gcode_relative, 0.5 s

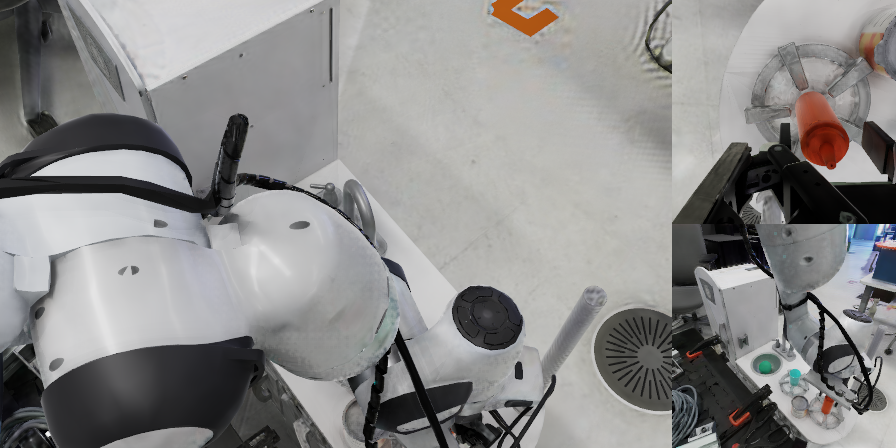R 582 -170 95, -1 1 -100, -15 99 1, 57. Camera 290 -349 1124, 29 43 -86, 83 -56 0

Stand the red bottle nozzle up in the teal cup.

G91 G1 X-0.1 Y-0.2 Z0.1 A0.0 B0.0 C0.0 S58.3
